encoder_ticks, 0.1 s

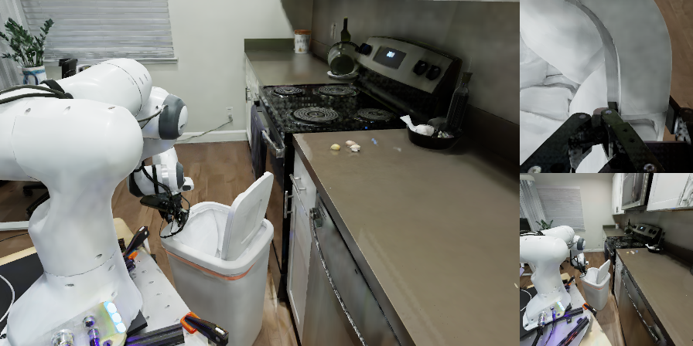R joints 47 86 10 -68 -23 153 42, 365 537 -361, 0 0 -100, -45 89 -1, 43. Camera -30 -498 445, 55 69 -47, 78 -62 0
2582,3028,2162,1273,1788,3785,2523,43

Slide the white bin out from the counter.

2629,2964,2148,1150,1775,3845,2544,3
